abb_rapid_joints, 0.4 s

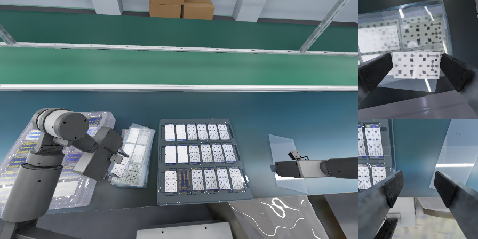R joints 143 -68 39 109 47 -113 -119, 397 -332 115, 25 -1 -97, -1 -100 0, 48. L joints -127 -98 103 -77 -20 114 84, 455 277 44, -8 -27 -96, -96 29 0, 76. Camera 284 90 620, 55 -9 -83, -6 -100 7
T_ROB_R: MoveAbsJ [143.3,-68.0,39.1,108.5,46.5,-113.2,-119.0], vmax, fine, tool0;
T_ROB_R: g_MoveTo 48.2;
T_ROB_L: MoveAbsJ [-126.5,-98.2,103.1,-77.0,-19.6,113.7,83.9], vmax, fine, tool0;
T_ROB_L: g_MoveTo 76.0;

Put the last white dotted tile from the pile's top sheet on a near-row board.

T_ROB_R: g_MoveTo 48.6;
T_ROB_L: MoveAbsJ [-124.9,-102.1,118.1,-77.7,-21.3,106.8,63.8], vmax, fine, tool0;
T_ROB_L: g_MoveTo 70.8;
